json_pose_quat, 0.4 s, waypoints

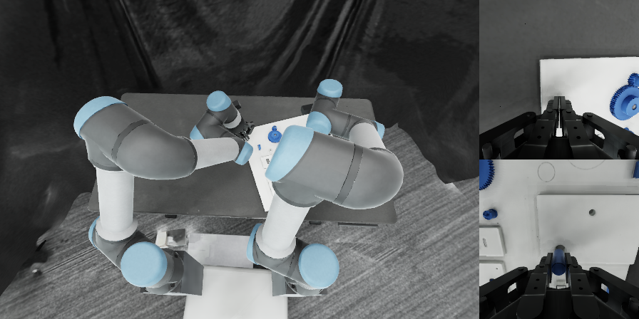R 476 -317 69, -16 0 -99, 27 -96 -4, 15. L 536 -43 30, 7 -34 -94, 26 -90 34, 1. Camera -92 -42 1046, 46 2 -89, 1 -100 -2
{"right": {"position": [0.476, -0.317, 0.069], "rotation": [0.009, -0.987, -0.138, 0.080], "gripper": 0.015}, "left": {"position": [0.536, -0.043, 0.030], "rotation": [0.174, 0.975, 0.136, 0.010], "gripper": 0.001}}

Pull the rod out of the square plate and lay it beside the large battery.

{"right": {"position": [0.476, -0.317, 0.062], "gripper": 0.000}, "left": {"position": [0.536, -0.044, 0.040], "rotation": [0.175, 0.975, 0.135, 0.011], "gripper": 0.000}}
